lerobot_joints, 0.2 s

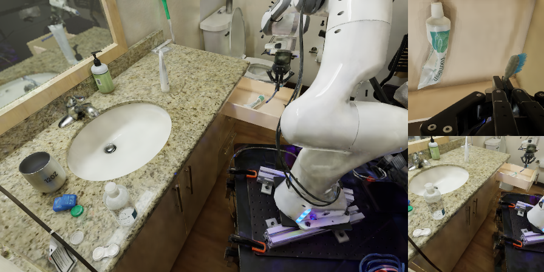R joints -94 41 1 -91 1 105 -159, 565 -26 -20, -46 4 -89, -40 -90 16, 7. Camera -356 276 608, 68 4 -73, 6 -100 0
{"j1.pos": -93.8, "j2.pos": 41.4, "j3.pos": 0.8, "j4.pos": -90.9, "j5.pos": 0.9, "j6.pos": 104.5, "j7.pos": -158.5, "grip.pos": 7}

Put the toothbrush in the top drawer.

{"j1.pos": -93.5, "j2.pos": 47.9, "j3.pos": 0.7, "j4.pos": -86.3, "j5.pos": -0.3, "j6.pos": 107.2, "j7.pos": -158.6, "grip.pos": 1}
